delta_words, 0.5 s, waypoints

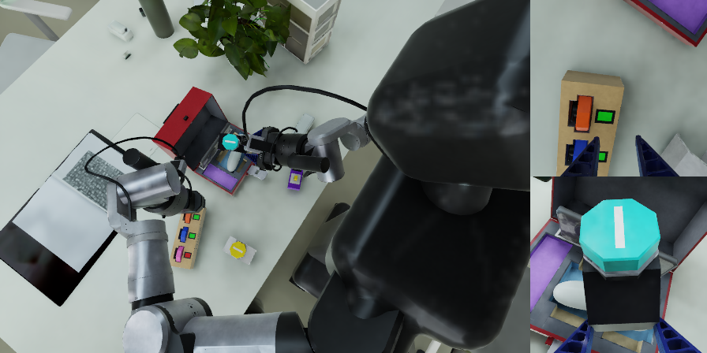R -55 801 322, -74 61 30, 17 -27 95, 48. L -210 808 131, 10 99 5, 99 -10 4, 31. Camera 918, 0 96 27, 100 0 0

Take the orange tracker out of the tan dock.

R right 8 down 50 away 24 tipnear 15 cw 22 tipleft 5 close 44 L left 32 down 24 near 10 tipnear 2 cw 12 tipleft 6 close 1
